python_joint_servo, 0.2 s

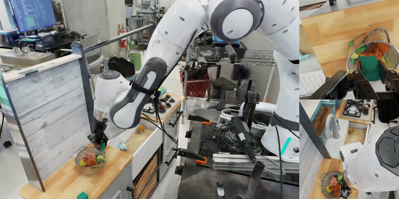R joints 29 50 -14 -100 11 162 30, 678 173 129, 22 -5 -97, 33 94 3, 29. Camera 256 766 715, 30 -83 -47, -94 -33 0
arm.servo_j([0.512, 0.878, -0.250, -1.751, 0.197, 2.819, 0.529])
arm.gripper.move(0.029)

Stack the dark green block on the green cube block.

arm.servo_j([0.587, 0.890, -0.282, -1.726, 0.181, 2.794, 0.594])
arm.gripper.move(0.000)
